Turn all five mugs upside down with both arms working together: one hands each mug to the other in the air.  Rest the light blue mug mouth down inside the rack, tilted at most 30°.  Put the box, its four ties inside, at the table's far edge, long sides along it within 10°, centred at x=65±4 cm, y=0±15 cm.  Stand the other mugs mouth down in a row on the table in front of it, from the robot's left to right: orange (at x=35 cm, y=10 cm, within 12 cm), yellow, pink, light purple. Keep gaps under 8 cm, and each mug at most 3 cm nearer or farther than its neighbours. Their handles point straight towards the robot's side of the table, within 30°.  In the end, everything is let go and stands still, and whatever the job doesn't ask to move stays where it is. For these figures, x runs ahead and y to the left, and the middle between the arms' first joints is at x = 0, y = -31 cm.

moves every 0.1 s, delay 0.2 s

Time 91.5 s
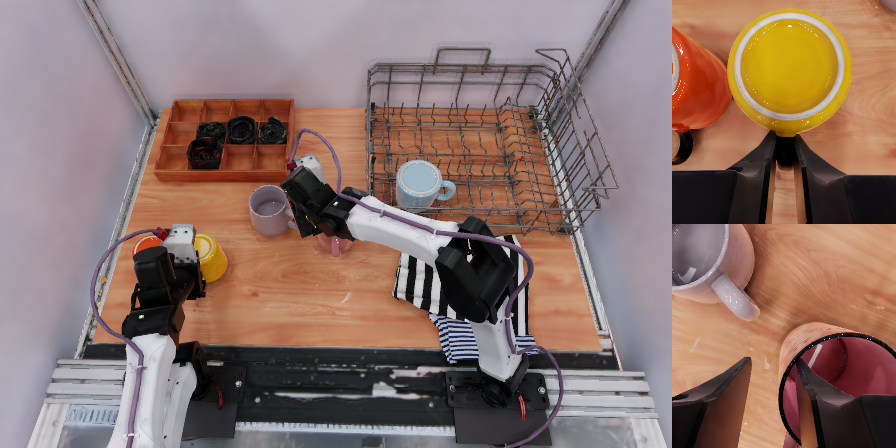C560 R484713380477577560592496540034 L419720349499561579600502499013

R503510503499499501495 L500508499
R504510502499499501485 L500507499
R503508501499499501488 L500507499
R502505501499499501473 L500506499499500499535
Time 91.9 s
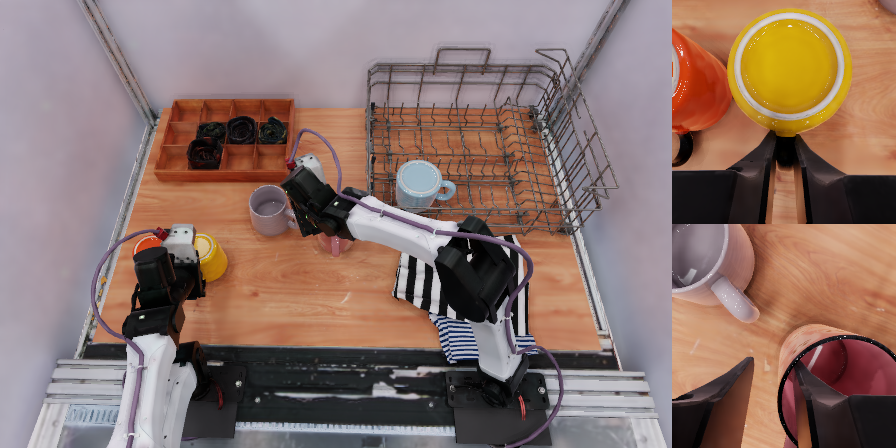C560 R485714380477577560592496540023 L419721349499561579600502499013

R499501500500499502481 L501504499499500500535
R498501499500499502489 L501503499499500500530
R499500499500499501491 L501507495496500499500
R500496497500499501491 L500510493495499499500
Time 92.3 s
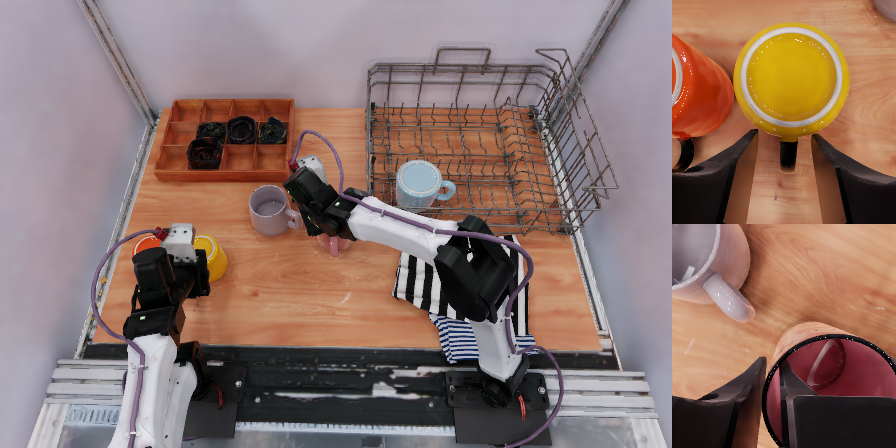C560 R485715380477577560592497540010 L418720351499558582600503499046

R501492496500499501490 L501509493495500499500
R503481491500499502491 L501504491495500499500
R505470487500500503491 L501499489495500499500
R504459483500502509491 L501487483496500499500
R502448481501503516491 L500473480
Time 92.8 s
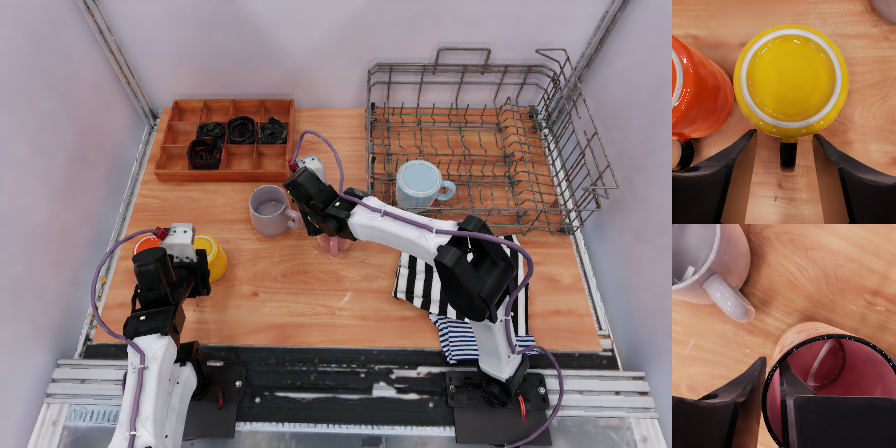C560 R485715380477577559592496540010 L419721350500560580600502499046

R496439482504505524491 L500453476500500500518
R491433485505505530491 L501446470499501500518
R486432490506506533491 L509455472496501494517
R482434494507506536491 L517467476495502488505
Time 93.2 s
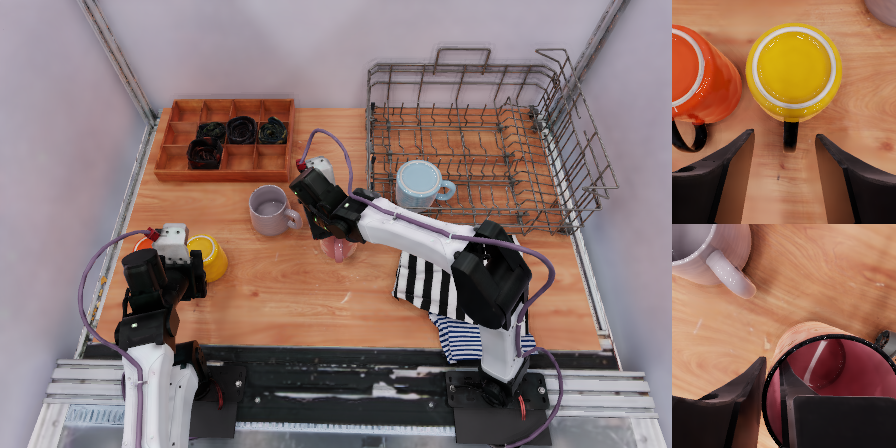C560 R489708373473578557593506536010 L418708345498556583600503501063

R482435497507506537491 L529485487494503480500
R483436497507505538491 L535493496494502474500
R484432499507504539491 L539493504496501470500
R483428501508504541491 L541488508497501468500
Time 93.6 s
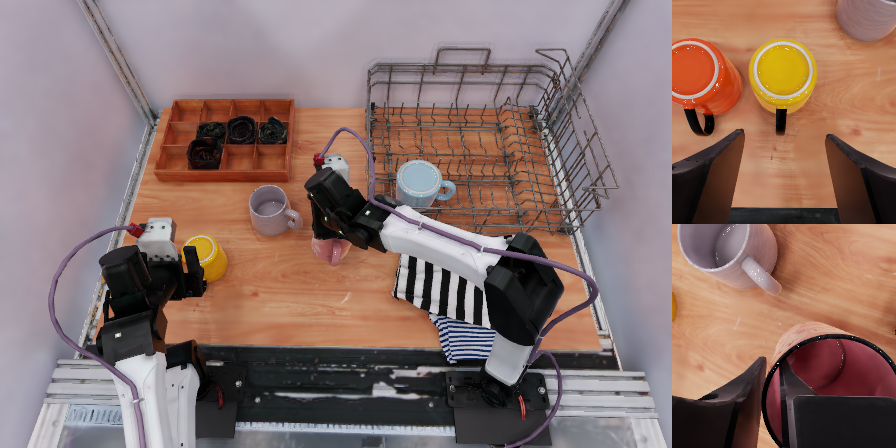C560 R488701370460570559592526530010 L422699342505557582600492500067

R485425503508504542491 L540481510499500467500
R488424505509504543491 L539475513501499468500
R492422506509504543491 L540469513502499468500
R494420505509503543491 L540466513502500468500
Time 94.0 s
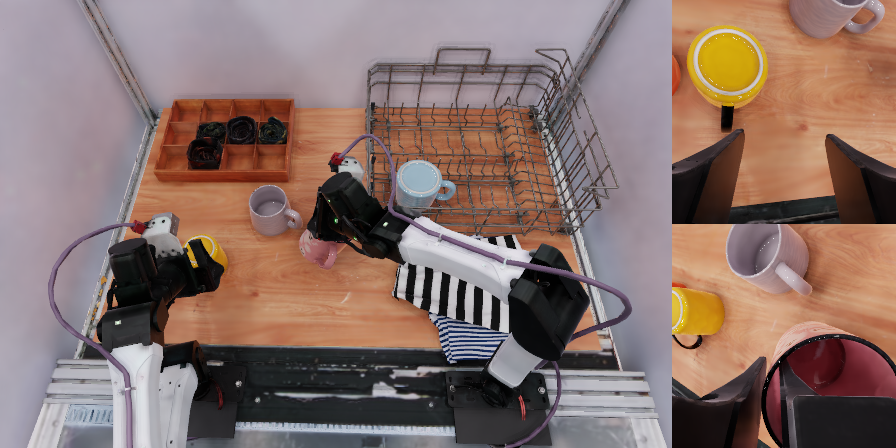C560 R487694367447560560584548525010 L432700344522558579593464500067

R492426506510502536491 L529471510502499476500
R494423505511501537491 L527469509502499476500
R497421503511500539491 L529467508501500474500
R503418501511500542491 L532462508501500471500
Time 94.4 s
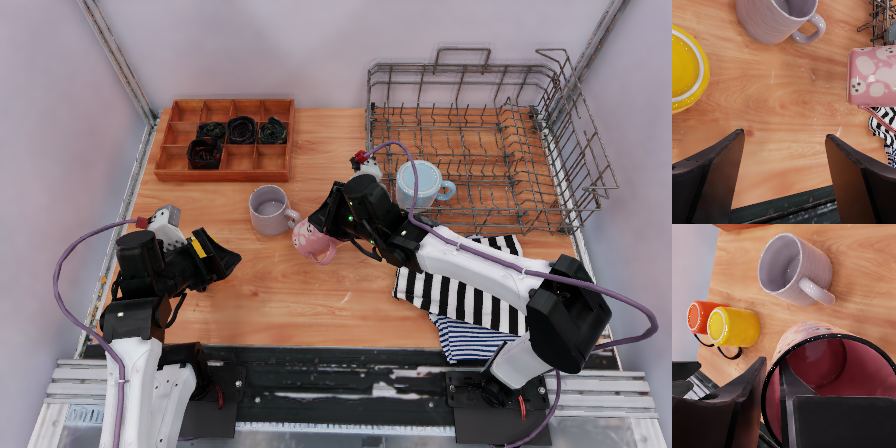C560 R488688368440548564573565521010 L441697346535551578582442501067

R502422501511500536491 L525468506501500477500
R498425502512499530491 L516475504501500485500
R499421500513498532491 L517473504501500483500
R506420497513498536491 L522468504501501479500
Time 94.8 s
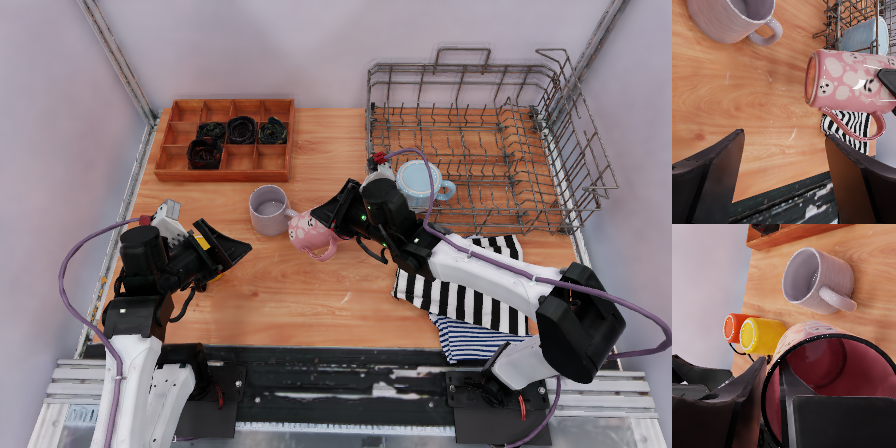C560 R490684369434536566561577518010 L448691348545544578568427502067

R507425497513499533491 L520471503501502482500
R511419495514499536491 L521467503500502479500
R506421496514498531491 L514475502500501484500
R505426495514497527491 L511479501501501488500
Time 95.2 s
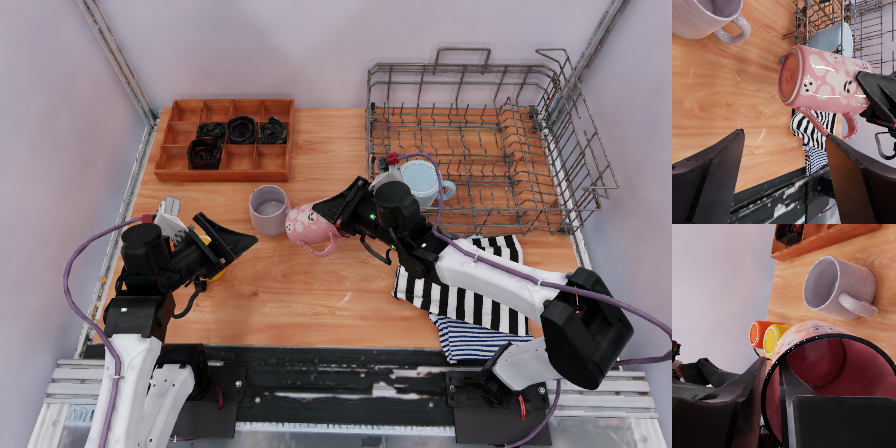C560 R491680369431527567550585517010 L453686349552537577556417502067

R510422493514497530491 L514475500501502485500
R509428492514497528491 L511479500500502488500
R516423490514497533491 L516473500499502482500
R513426491514497529491 L512479499499502486500
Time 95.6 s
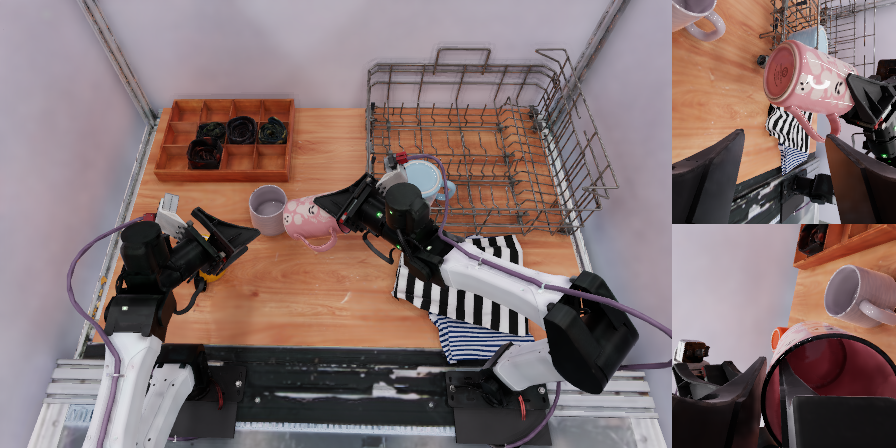C560 R493676369429518568539590518010 L456682349556530577545411503067

R511428491514497526491 L510483499500502489500
R514425488515497528491 L511479499499502486500
R512429487515497525491 L509483499499502488500
R518427485515497529491 L514476498498503483500
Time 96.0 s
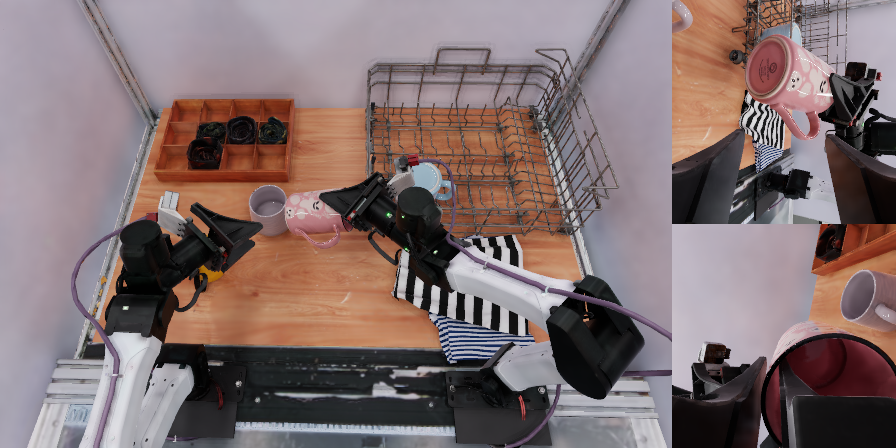C560 R495672369428510568529594518010 L459678349560524576534406503067

R515430487515497525491 L511482498498502487500
R513433488515497523491 L513479498497503483500
R510436488515497520491 L512479498496503483500
R509440488514497518491 L512479498496503482500
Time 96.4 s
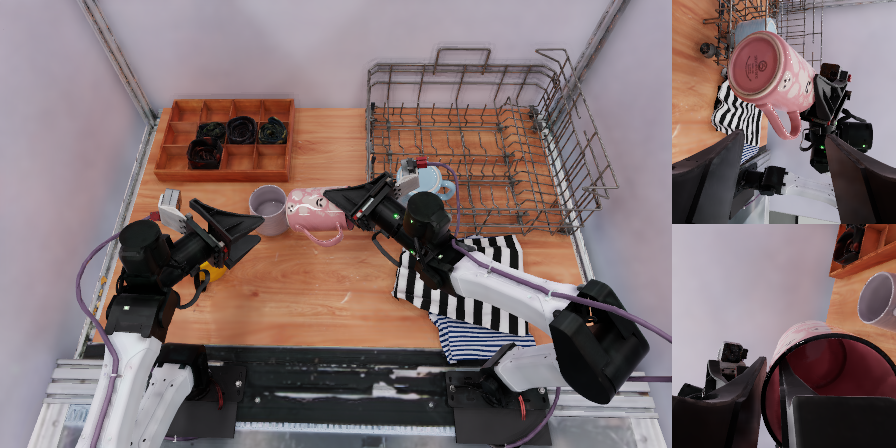C560 R497669368427503569521596518010 L462672349564517575522403504067

R509442488514497517491 L510483498497503486500
R509444488514497517491 L511488500497502489500
R508447489513498516491 L511491501498502492500
R506455492512499513491 L511494502498501494500
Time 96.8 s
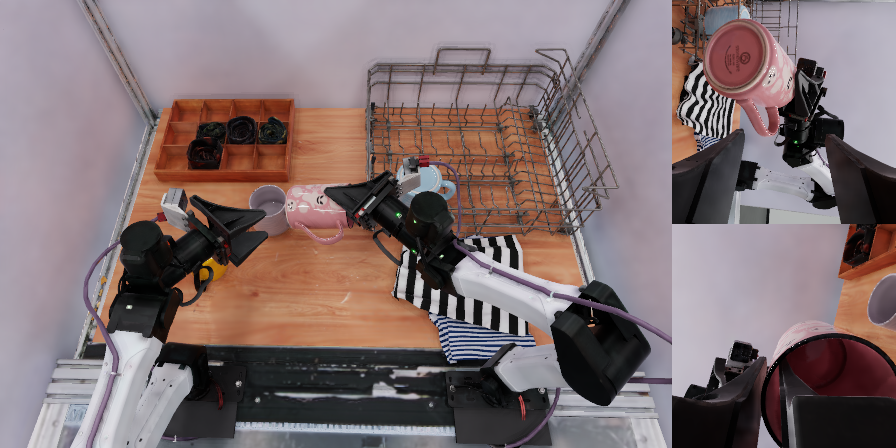C560 R498665367426498568516597520010 L465668348567510573509401506067

R504469495509499509491 L509495505499499495500
R502481499506500506491 L507495506499498495500
R501489500504501504491 L507496506499498496500
R500493501503501502491 L506496506499498496500
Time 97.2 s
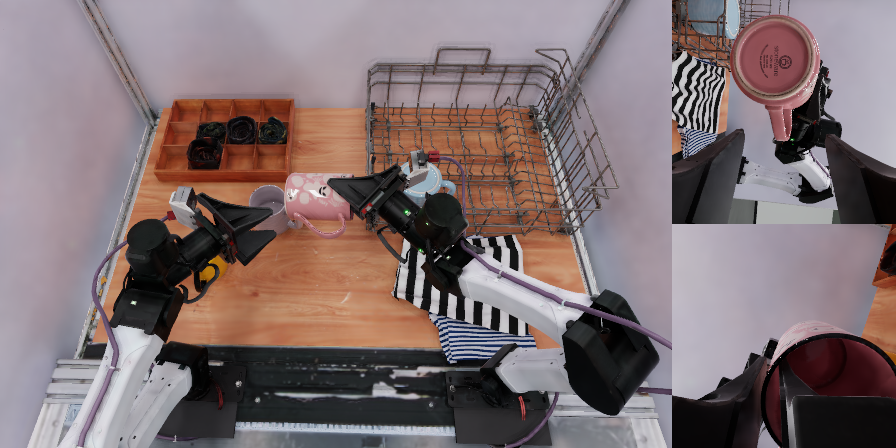C560 R499656365426486566506596528010 L469667348571509570504400508067

R500497502 L504496505500498497500
R499501502 L501497505500497498500
R499503503 L500498504500497498500
R499504503 L499499503
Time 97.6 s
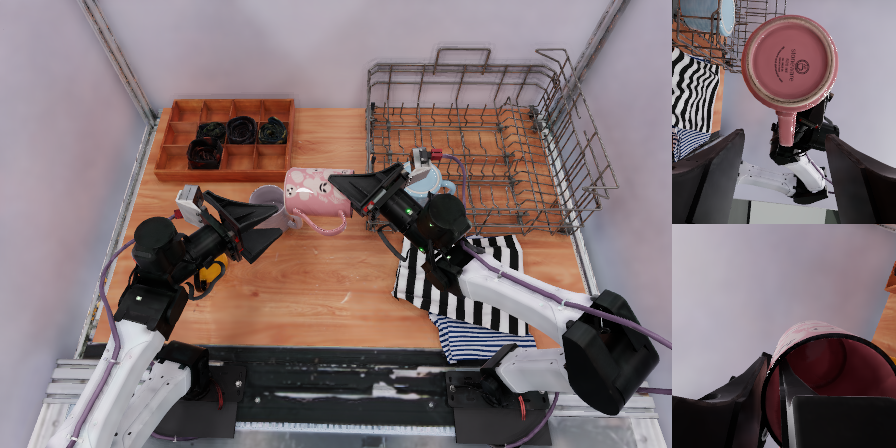C560 R499653365426482565504595531010 L471666349571508570502400509067

R499504502 L500499502
R498504502 L500500502
R498504502
R499504502
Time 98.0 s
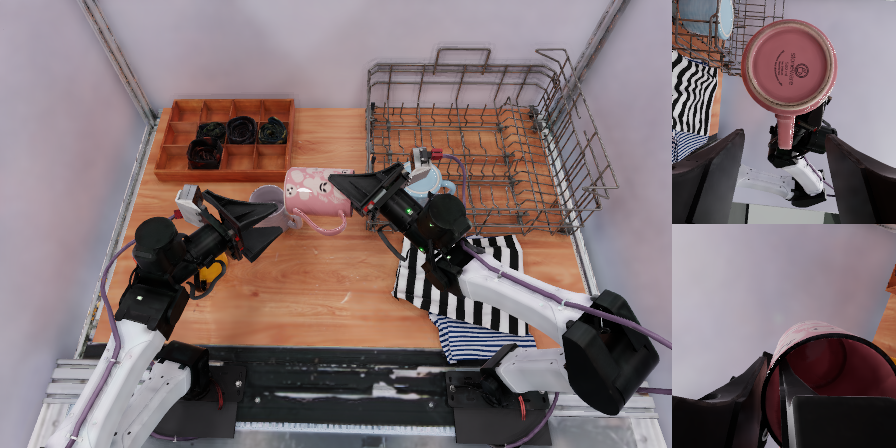C560 R499653365426482565504595531010 L471666350570508571501400510067

R499502501
hold
hold
hold
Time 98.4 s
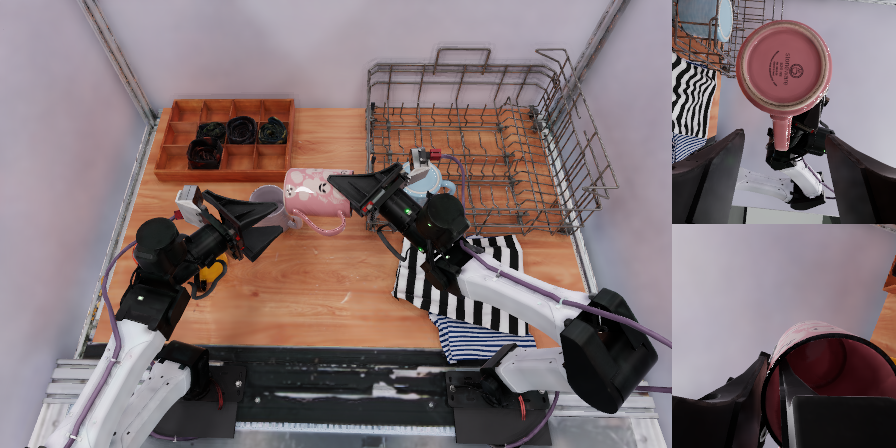C560 R499654365426482565504595531010 L471666350569507572500400510067

L502499503504497500500
L503499508508493499500
L512497506508494499500
L518494505507495499500
L523490505506497499500
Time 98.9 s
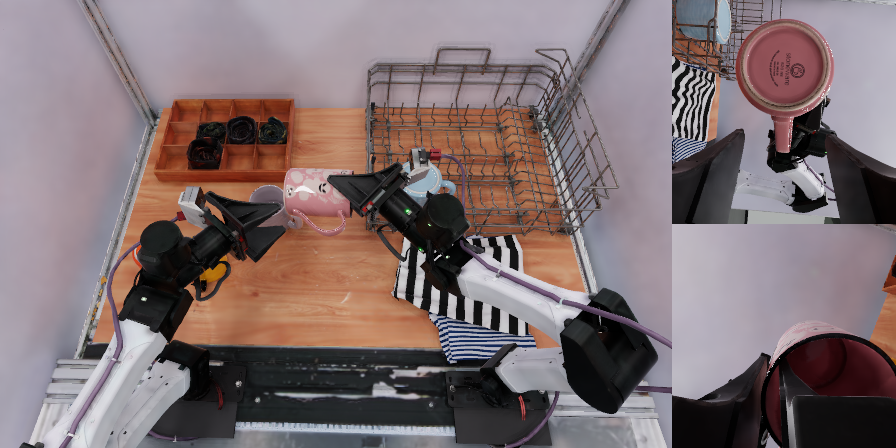C560 R499654365426482565505595531010 L473668350568505573500400507067

L524493508504498499500
L522495511503498500500
L519494511503498500500
R501498500 L511490509503498499500
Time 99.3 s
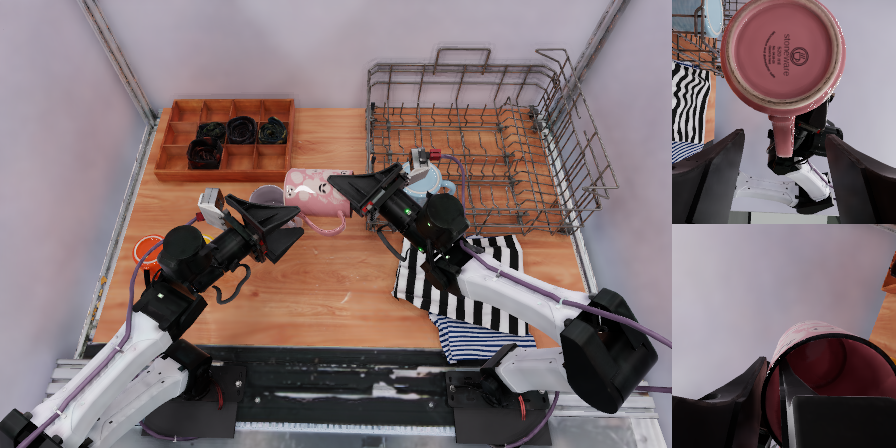C560 R499654365426483565505595530010 L482668350570504572500400505067

R501498500 L510487508504498499500
R500498500 L510485508504498499500
R500497500 L511485506504499499500
R500498500 L510485506504500499500
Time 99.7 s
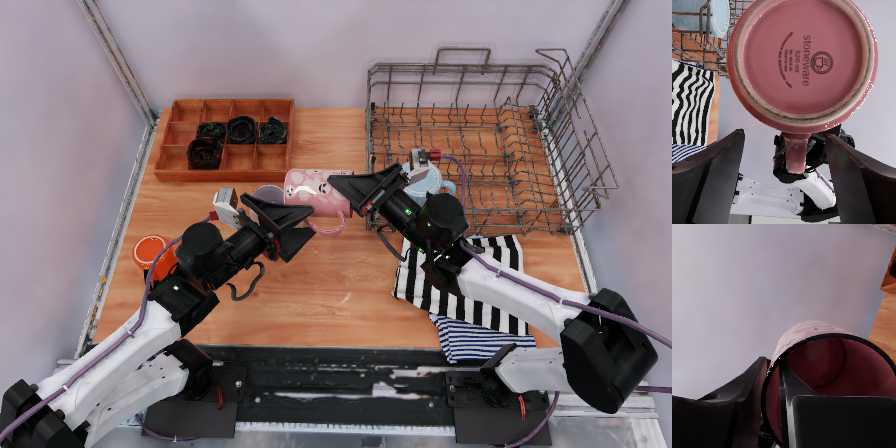C560 R499655366426483566505595530010 L487671352569506572502400507067

R500497500 L508484507504500499500
R500498500 L506483506504500499500
R500498500 L507484505503500499495
L506486504503500499495
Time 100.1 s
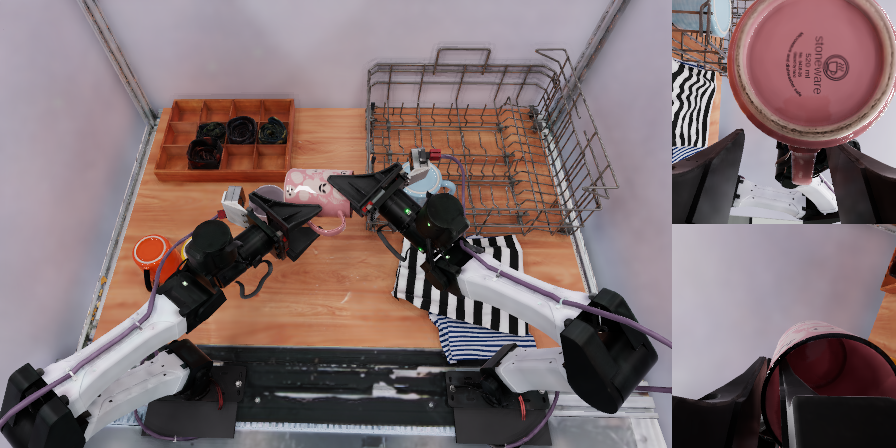C560 R499654366427483566505595530010 L489671353570506571502400507067

L504487503503500499486
L502489503503500500489
R499499498 L500489502502500500478
R500498498 L498490502502499500485
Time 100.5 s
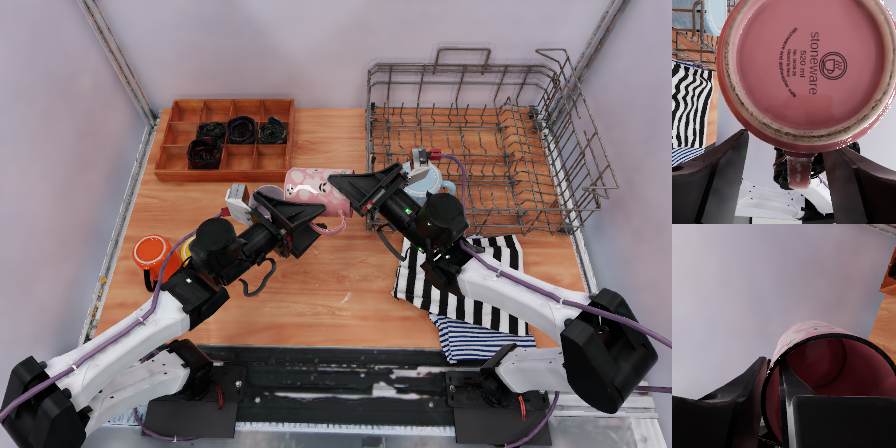C560 R499655366427484566506595530010 L491670353570505571501400506054

R500497498 L498492502502499501460
R500496499 L498495502501499501461
R500496499 L499497502500500502470
L498498503501499503487
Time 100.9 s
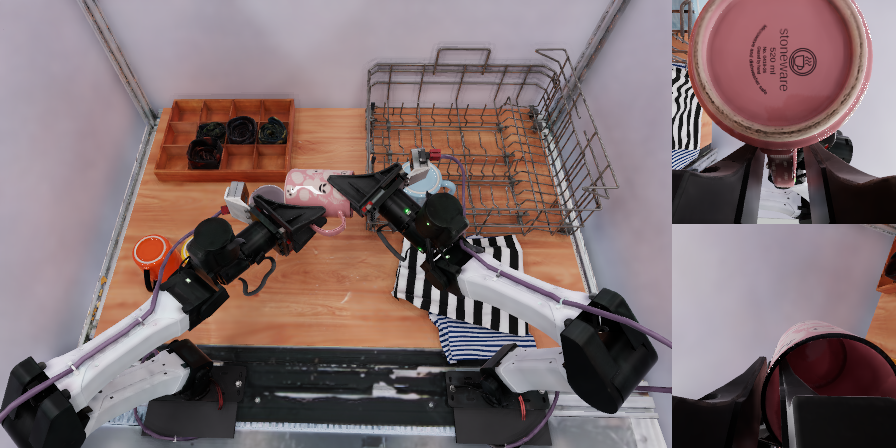C560 R499654366427483566506595530010 L491668353571503570499400505015

L498499503501499504487
L499499503501499504487
L499499503501499504490
L499500502501499503490
